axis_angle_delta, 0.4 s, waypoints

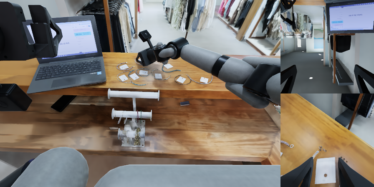R 683 60 216, 62 56 -55, 67 -74 0, 37. L 319 257 487, 93 0 -37, -1 100 -1, 89. Base. Camera 66 61 590, 70 0 -71, 0 -100 0

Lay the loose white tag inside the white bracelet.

right position: -0.2 0.0 0.1; rotation: 0.93 -0.36 0.02 0.2; gripper: 3.6
left position: 0.0 0.0 0.0; rotation: 0.34 0.88 0.33 0.2
base: 0.0 0.0 0.0
